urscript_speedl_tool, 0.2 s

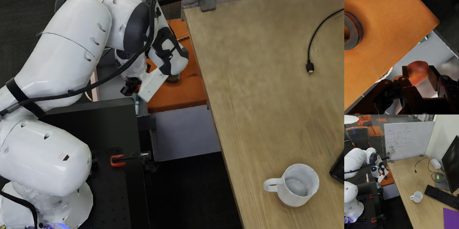R -122 1290 802, 0 97 23, -60 19 -78, 36. Camera 1121, 0 88 47, 100 0 0

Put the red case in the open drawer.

speedl(in_tool([0.003, 0.026, 0.034, -0.12, -0.03, -0.82]), a=5)
rq_move(255)
